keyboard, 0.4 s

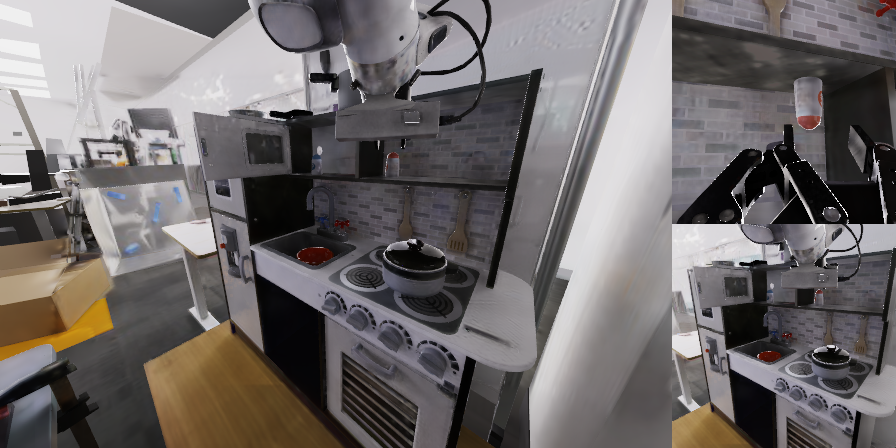R 115 -33 484, 28 50 82, -94 0 33, 50. Camera 324, 0 29 96, 100 1 0

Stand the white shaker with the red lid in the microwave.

> f1
